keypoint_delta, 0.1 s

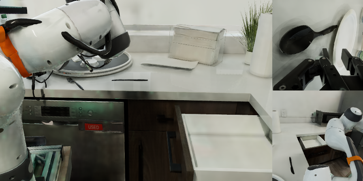R -513 405 1162, -70 61 38, -54 -80 27, 27. Camera 667, 0 40 91, 100 0 0

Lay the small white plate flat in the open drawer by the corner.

R486510507499502498495494501
